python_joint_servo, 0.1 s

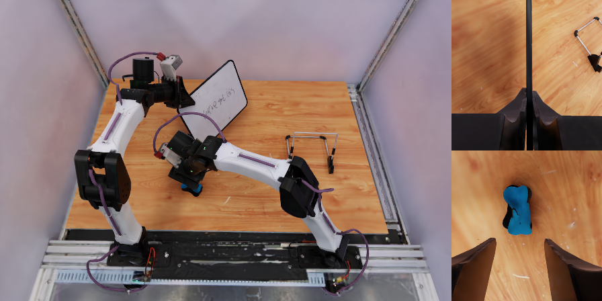R joints 63 127 114 -50 -2 -9, 235 144 92, 17 41 -89, 95 -32 3, 55. L joints -6 102 91 -25 40 -3, 457 150 234, 54 -70 -46, -56 -71 43, 5. Camera -169 29 956, 51 0 -86, 1 -100 0
right.servo_j([1.092, 2.213, 1.983, -0.874, -0.034, -0.161])
right.gripper.move(0.055)
left.servo_j([-0.097, 1.777, 1.588, -0.443, 0.703, -0.048])
left.gripper.move(0.005)

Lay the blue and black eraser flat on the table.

right.servo_j([1.097, 2.230, 1.990, -0.896, -0.045, -0.150])
left.gripper.move(0.000)
